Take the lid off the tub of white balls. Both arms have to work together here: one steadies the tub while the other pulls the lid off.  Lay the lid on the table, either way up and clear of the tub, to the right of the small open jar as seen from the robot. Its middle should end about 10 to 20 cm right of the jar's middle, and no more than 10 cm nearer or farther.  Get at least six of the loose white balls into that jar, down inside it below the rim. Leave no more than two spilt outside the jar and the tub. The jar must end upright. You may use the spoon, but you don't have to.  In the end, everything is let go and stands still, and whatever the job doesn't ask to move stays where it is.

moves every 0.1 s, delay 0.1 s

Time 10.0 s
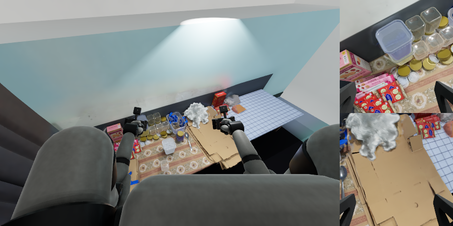C546 R584659379512568572598482500089e572604263 L442660378487567573598521498089e453604262

B518509495
B518509495
B518509495
B518509495
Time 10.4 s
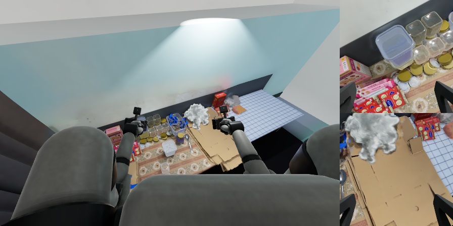C546 R584662383512568572598482501089e573606267 L442662382487567573598521498089e454607266

B517509496
B517509496
B517509495
B518508495
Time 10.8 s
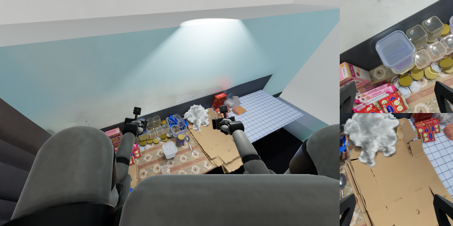C547 R584660382512568572598482500089e572605266 L441660381487567573598521498089e452605265

B518508495
B518508496
B518509496
B518509496
